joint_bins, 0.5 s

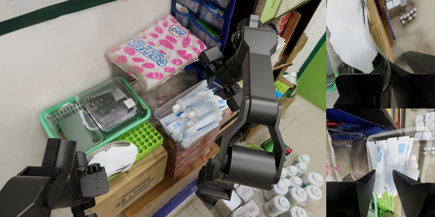R joints -52 72 69 -68 -16 46, 200 -407 174, 42 -7 -91, -90 8 -42, 32. L joints -41 76 49 -46 7 69, 193 38 69, 15 -28 -95, -91 32 -24, 5. Camera -60 -5 657, 48 -38 -79, -62 -78 0

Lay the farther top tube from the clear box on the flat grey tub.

133 132 133 120 126 126 94 128 128 128 128 128 128 53
